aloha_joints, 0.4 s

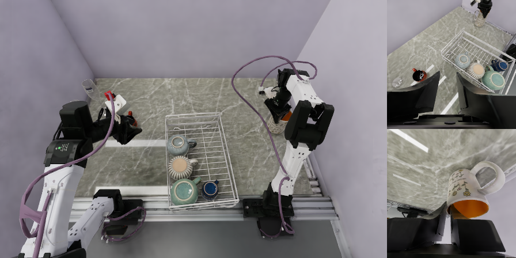R joints -12 124 107 -74 -1 -41, 379 -400 102, -1 2 -100, 50 -87 -2, 8. L joints 0 47 56 -40 43 21, 233 201 294, 62 -68 -38, -74 -68 0, 45. Camera -119 10 854, 51 -2 -86, -1 -100 1
[-0.008, 0.822, 0.974, -0.700, 0.747, 0.375, 0.52, -0.204, 2.162, 1.868, -1.299, -0.009, -0.715, 0.09]

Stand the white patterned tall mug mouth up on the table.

[-0.008, 0.822, 0.974, -0.700, 0.747, 0.375, 0.52, -0.208, 2.175, 1.863, -1.273, -0.020, -0.727, 0.53]
